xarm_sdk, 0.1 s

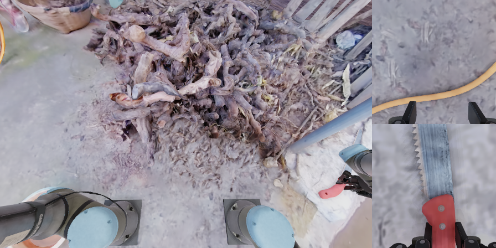R 139 -771 26, 4 -5 -100, -75 -66 0, 29. L -465 570 312, 0 0 -100, 97 24 0, 64. Camera 75 -6 803, 45 -1 -89, -1 -100 1
right.set_servo_cartesian([138.6, -770.8, 26.2, -179.9, -3.7, -48.6])
right.set_gripper_position(286)
left.set_servo_cartesian([-465.3, 570.4, 312.5, 180.0, -0.2, 103.9])
left.set_gripper_position(619)

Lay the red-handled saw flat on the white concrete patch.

right.set_servo_cartesian([138.6, -770.8, 26.2, -179.9, -3.7, -48.7])
right.set_gripper_position(562)
left.set_servo_cartesian([-465.4, 570.3, 312.4, 179.9, -0.2, 104.0])
